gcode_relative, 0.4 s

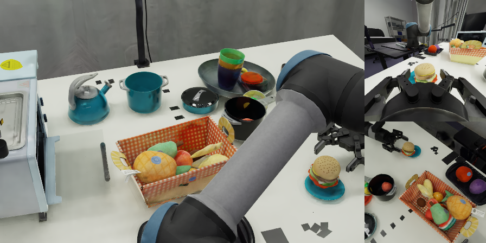R 384 -407 62, -45 87 -21, 89 46 0, 85. Camera -411 234 915, 76 -24 -61, -30 -95 0

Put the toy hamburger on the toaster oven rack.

G91 G1 X-6.7 Y12.3 Z-14.5 A0.0 B0.0 C0.0 S85.0
